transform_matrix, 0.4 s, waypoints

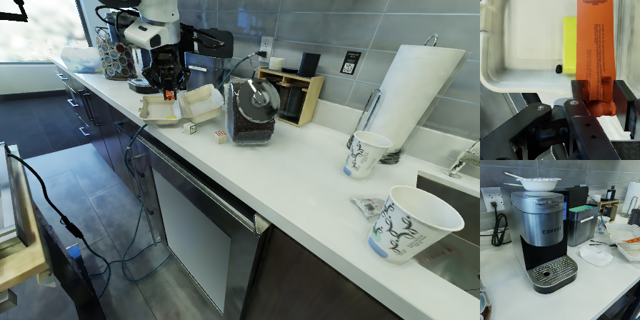R 507 -125 121, 16 29 -94, 90 -44 2, 27. Camera 202 -706 298, 64 54 -55, 68 -72 9
matrix: 0.407 0.898 0.164 0.507 0.852 -0.439 0.286 -0.125 0.329 0.024 -0.944 0.121; gripper: 0.027

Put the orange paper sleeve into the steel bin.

matrix: 0.068 0.914 0.400 0.588 0.932 -0.202 0.302 -0.095 0.357 0.352 -0.866 0.245; gripper: 0.000
